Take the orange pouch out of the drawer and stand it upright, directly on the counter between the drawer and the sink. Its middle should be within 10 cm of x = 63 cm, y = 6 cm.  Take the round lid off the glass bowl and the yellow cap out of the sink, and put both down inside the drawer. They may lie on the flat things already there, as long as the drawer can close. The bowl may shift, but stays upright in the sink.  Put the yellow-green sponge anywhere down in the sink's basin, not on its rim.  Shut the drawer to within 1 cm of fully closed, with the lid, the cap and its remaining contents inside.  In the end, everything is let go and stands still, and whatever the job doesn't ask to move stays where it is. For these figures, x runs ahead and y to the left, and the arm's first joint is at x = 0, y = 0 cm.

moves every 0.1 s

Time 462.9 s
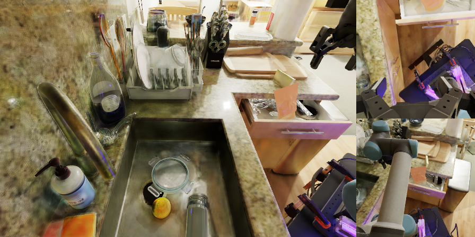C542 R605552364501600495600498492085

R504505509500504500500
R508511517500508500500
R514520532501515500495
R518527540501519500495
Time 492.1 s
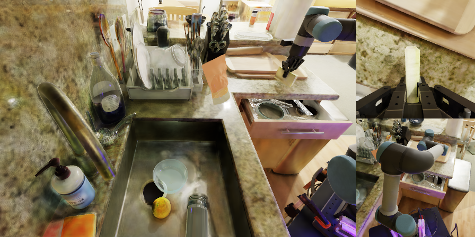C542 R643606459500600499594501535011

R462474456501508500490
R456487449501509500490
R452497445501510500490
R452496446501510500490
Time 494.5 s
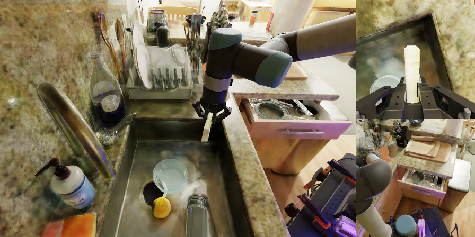C542 R528606362500600500595500468011

R480564492
R491568496
R499570499
R499569499
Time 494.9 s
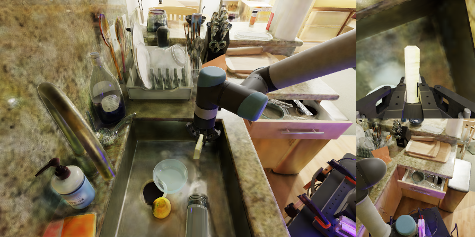C542 R523634360500600500594500467011

R499556499
R499545499
R499531499
R500525499
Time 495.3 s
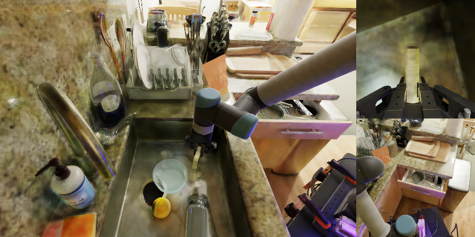C542 R523650360500600500594500467011

R500513499
R499505499
hold
hold
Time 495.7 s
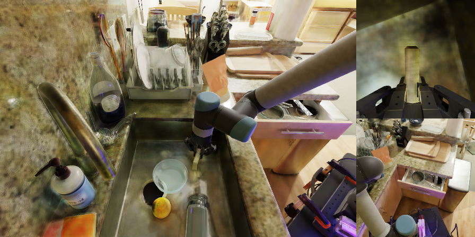C542 R523652360500600500594500467011

R499499500500501500531
R499498500500501500531
R499498500500500500531
R499498500500500501519
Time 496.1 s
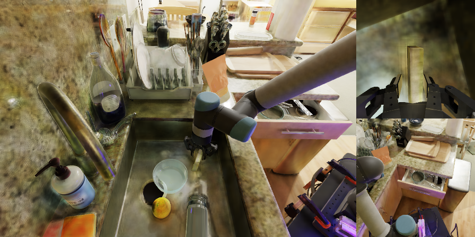C542 R523652360501600500594500466039

R499498500500500501506
R499498500
R499498501
R499498501
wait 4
R500489500
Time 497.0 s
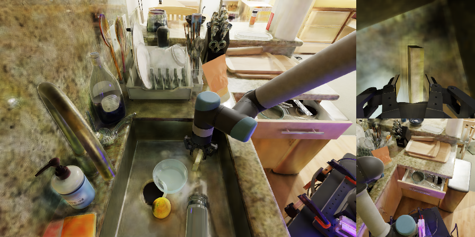C542 R523652360500600500594500466042

R500478500
R497461497
R494453493500499500500
R482463474500496500512
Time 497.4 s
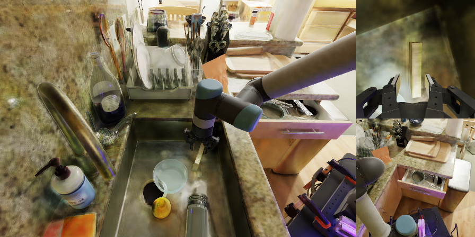C542 R522640359500600500594500466042

R472481457500493500512
R464496444500491500520
R463500444500491500510
R463502444500491499518
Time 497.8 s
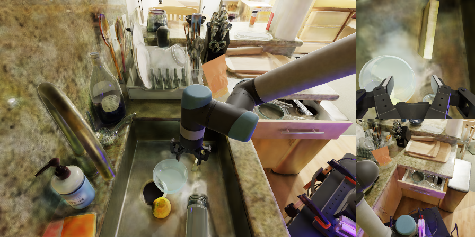C542 R509635339499600500597501477063

R464503444500491499510
R466503446500491499518
R468504449499492500509
R475504461499493499512
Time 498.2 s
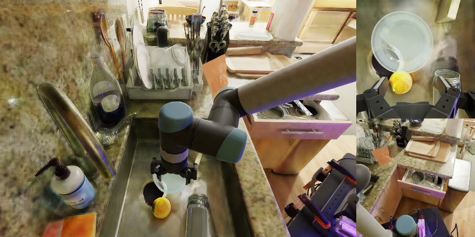C542 R496634320499600500599501488081

R481504469500495499500
R491504484
R497504492
R501504500
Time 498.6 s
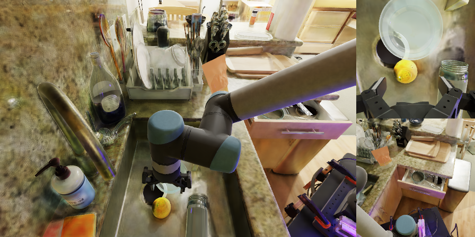C542 R493634314499600500600501492085

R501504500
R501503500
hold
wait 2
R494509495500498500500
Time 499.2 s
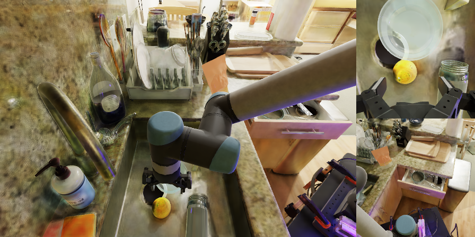C542 R493636314500600500600500492085

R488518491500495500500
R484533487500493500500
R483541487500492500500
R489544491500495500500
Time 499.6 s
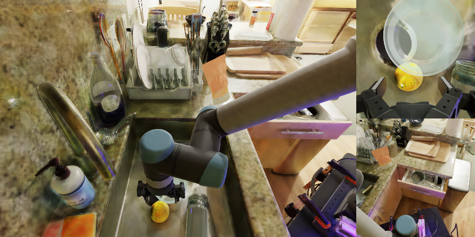C542 R488648310500600500600500499085

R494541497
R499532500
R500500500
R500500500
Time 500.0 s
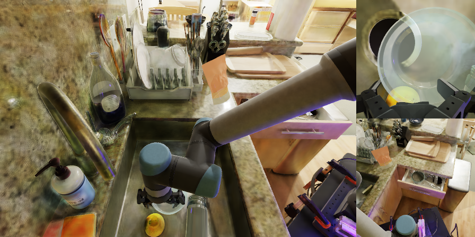C542 R487654310501600500600499500085

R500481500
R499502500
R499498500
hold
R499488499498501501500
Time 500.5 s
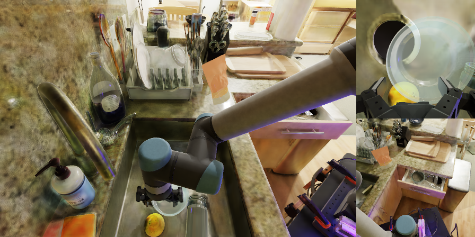C542 R487651310500600500600500500085

R499478499496501501500
R495479490494512502500
R492487482493522502500
R489495475493531502500
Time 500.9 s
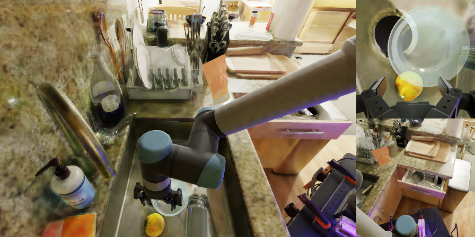C542 R486646305498600493598501482085

R488497475493531502500
R489508479495525502500
R491518483496518501500
R496528490498509500500
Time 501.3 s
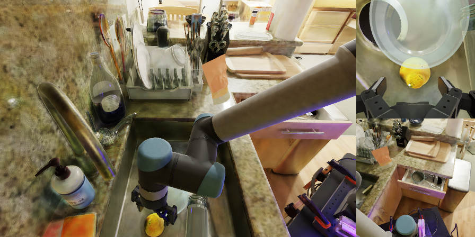C542 R482649298493599488589501455085

R498530493499504500500
R499527497
R500524498
R501515499
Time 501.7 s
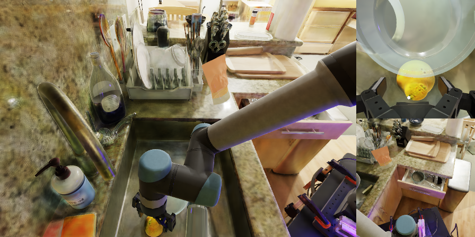C542 R481657297493599488589501454085

R501508499
R501503499
R501502499
R501502499
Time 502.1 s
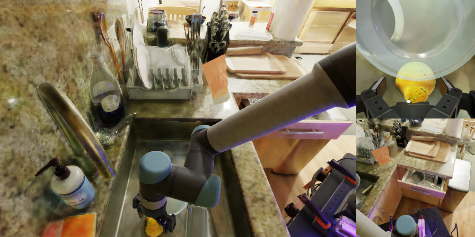C542 R481659297493599488588501453085

hold
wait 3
R500500500500500500460
R500500500500500500460
R500500500500500500460
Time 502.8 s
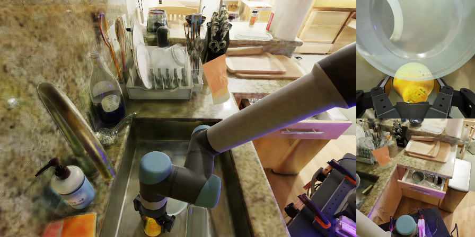C542 R482659297493599488588501453064

R500500500500500500460
R500500500500500500460
R500500500500500500460
R500500500500500500460
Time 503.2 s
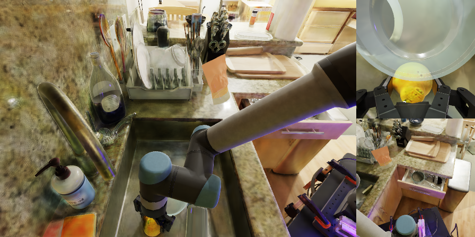C542 R482659297493599488588501453061

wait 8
R497491495
R494482490
R494465490
R495453495499500501490
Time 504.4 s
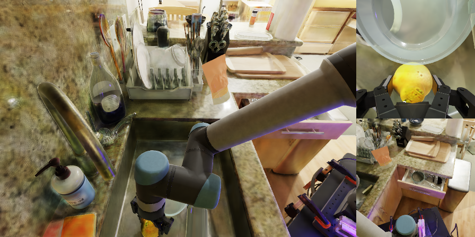C542 R481652294494599487588500453061

R508443509499498501490
R520441520499497501490
R532440530500496501490
R536441533501496501490
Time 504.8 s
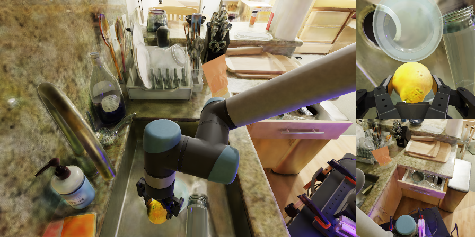C542 R489633301494599486590499456061

R540443536501495501490
R541446537501494500490
R546454540501493500490
R550462543502492500490
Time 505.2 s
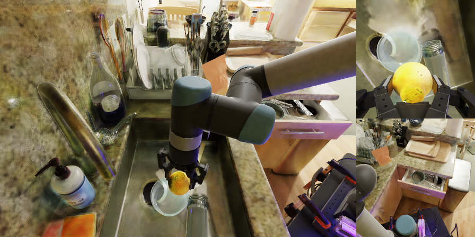C542 R505615314495599487593499463061

R555475547502491501490
R556484548501491501490
R557492549501491500490
R557494549501491500490
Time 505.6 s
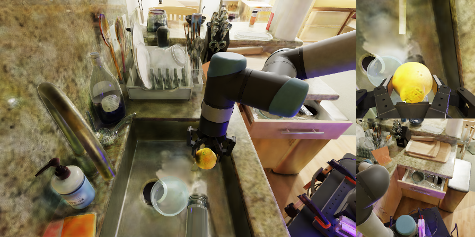C542 R522611329496599487596500472061

R557495549501490500490
R558496549501490500490
R558496548502491500490
R559496548502491500490
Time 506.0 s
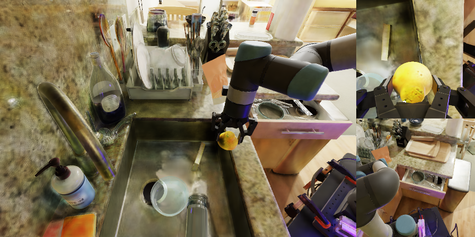C542 R546610349498599488599500485061

R559496547501491500490
R560497547501491500490
R561499545501493500490
R562499544501494500490
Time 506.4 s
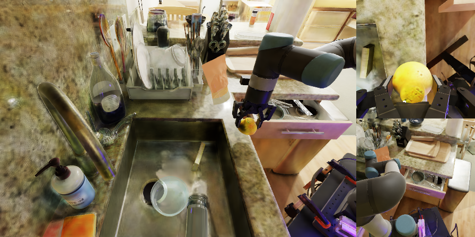C542 R564610364499599489600500494061

R563500542501495500490
R563501541501495500490
R564502539501497500490
R565503538501498500490
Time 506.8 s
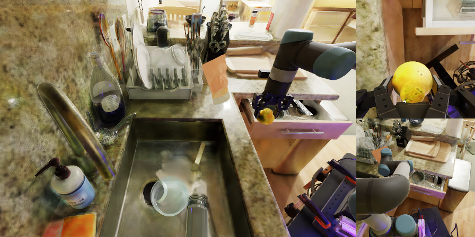C542 R587611379500599489600500499061

R566503536
R567504536
R567505535
R567506535
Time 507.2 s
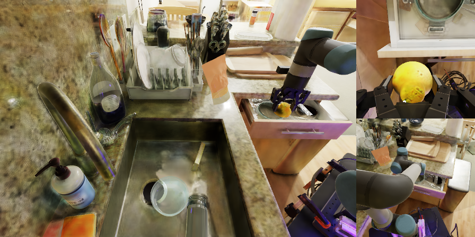C542 R614613394499599490600500499061

R567505535501499500490
R567505536
R567506536
R566508536
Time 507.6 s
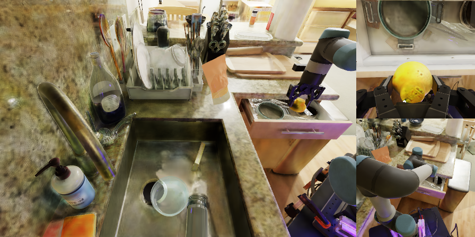C542 R635616405499599490600501500061

R559523532
R552539529
R533556518
R518563510
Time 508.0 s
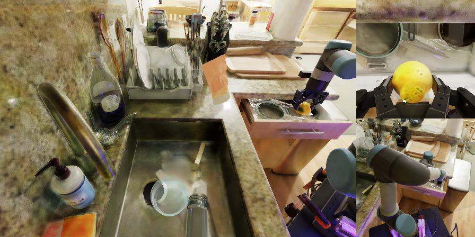C542 R653632415499600490600501500061

R505557503
R503547502
R502532501
R502525500
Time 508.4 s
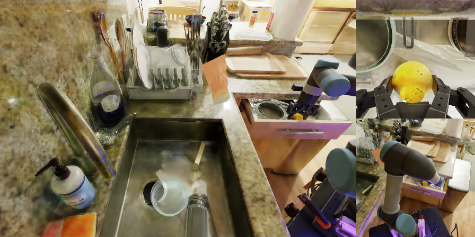C542 R654648416499600490600501500061

R502512500
R502505500
R502499500
R502499500
R502499501
R502499501
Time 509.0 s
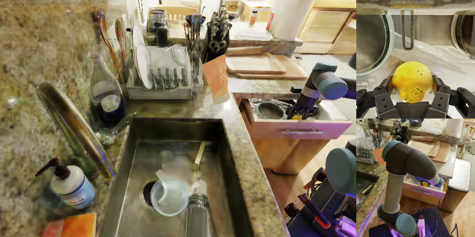C542 R654651416499600490600501500061

hold
hold
hold
R501499501501500500521
R500498501501500500521
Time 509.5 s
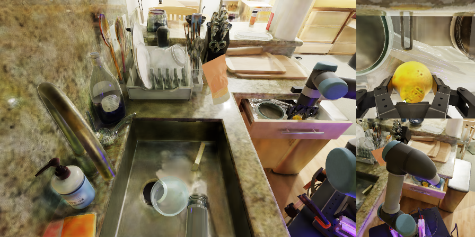C542 R655650416500600491600501500064

R500498500501500500521
R500499500500500500514
R500499500
hold
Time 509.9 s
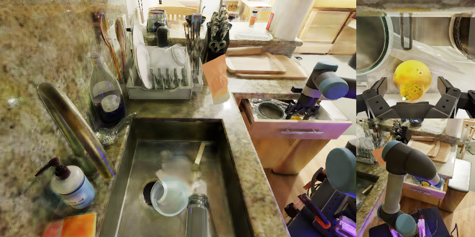C542 R655650416500600491600500500082

hold
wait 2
R500488500
R500476500
R500456500
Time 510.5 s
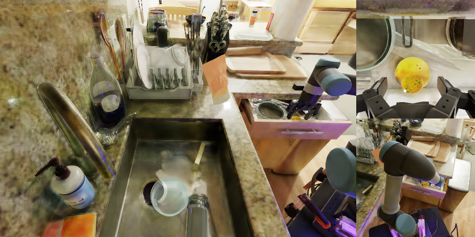C542 R655646416499600491600501500082

R500444500
R496444481502500500500
R493453463504500500500
R489475442505500500500
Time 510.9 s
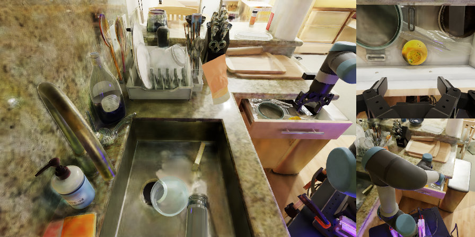C542 R653628409499600493600501500082

R487489436505500500500
R487512436505500500500
R488523442505500500500
R493544465
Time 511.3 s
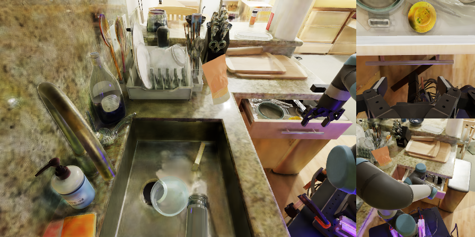C542 R649631385500600500600500500082

R497556485
R500553499
R499541499
R499521499
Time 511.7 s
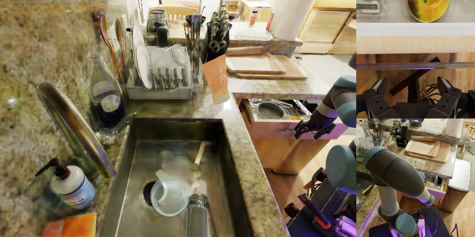C542 R648648383500600500600500500082

R499510499
hold
hold
R500501507
R500501515
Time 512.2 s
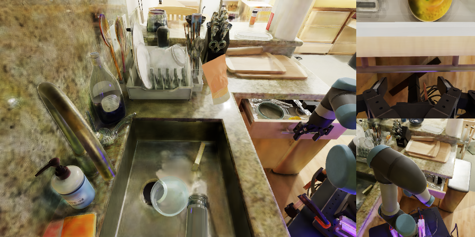C542 R648649383500600500600500500082

R500501530504500500500
R500501538509500500500
R500502548513500500500
R500502550515500500500
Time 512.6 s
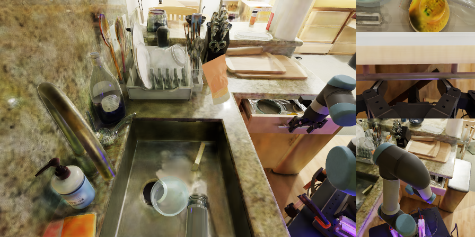C542 R648649398500599512600500501082

R500502553516501500500
R500502552516501500500
R500502553516501500500
R500502553516500500500
